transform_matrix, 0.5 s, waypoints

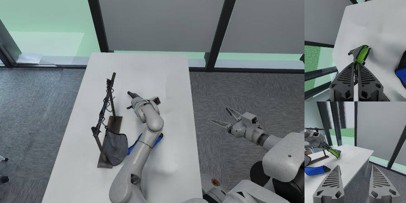R 337 -264 217, 93 -1 -37, -1 -100 0, 119. L 677 35 167, 67 -19 -72, -73 3 -68, 12. Camera 53 363 1107, 50 -35 -79, -57 -82 0
right matrix: 0.373 -0.005 0.928 0.337 0.003 -1.000 -0.007 -0.264 0.928 0.005 -0.373 0.217; gripper: 0.119
left matrix: -0.153 -0.730 0.666 0.677 -0.981 0.031 -0.191 0.035 0.118 -0.683 -0.721 0.167; gripper: 0.012

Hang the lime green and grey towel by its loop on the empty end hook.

left matrix: -0.346 -0.410 0.844 0.661 -0.897 0.410 -0.168 0.057 -0.277 -0.815 -0.509 0.252; gripper: 0.000
